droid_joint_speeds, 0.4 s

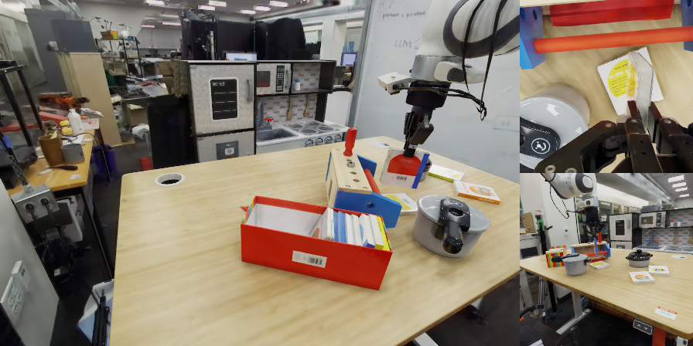R joints -3 2 5 -118 -1 122 137, 563 17 169, 2 -1 -100, 70 -72 2, 13. Camera 249 639 392, 77 -46 -45, -51 -86 2

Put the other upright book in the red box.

[0.00, 0.01, 0.00, 0.01, -0.01, -0.01, 0.00, 1.00]
